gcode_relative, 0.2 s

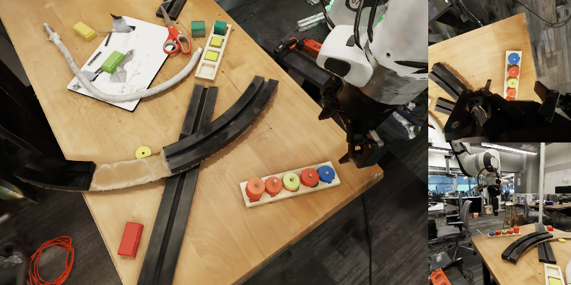R 463 198 152, 0 0 -100, 52 86 0, 82. Camera 781 219 606, -31 -33 -89, -71 70 -1

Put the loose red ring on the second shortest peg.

G91 G1 X0.1 Y0.5 Z0.2
